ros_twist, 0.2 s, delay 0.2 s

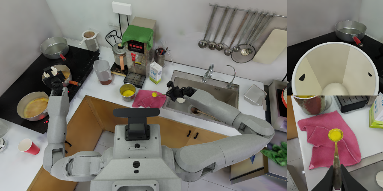R 567 -211 402, 45 58 -68, 78 -62 -1, 10. L 640 599 564, 80 54 -26, 56 -83 1, 81. Camera -164 -28 1492, 55 0 -83, -2 -100 -1

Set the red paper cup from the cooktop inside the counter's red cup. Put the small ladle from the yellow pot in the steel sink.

right_twist: {linear: {x: 0.015, y: -0.133, z: -0.028}, angular: {x: 0.01, y: -0.01, z: 0.05}}
right_gripper: {position: 0.003}
left_twist: {linear: {x: -0.134, y: 0.050, z: 0.003}, angular: {x: 0.05, y: 0.00, z: 0.13}}
left_gripper: {position: 0.074}
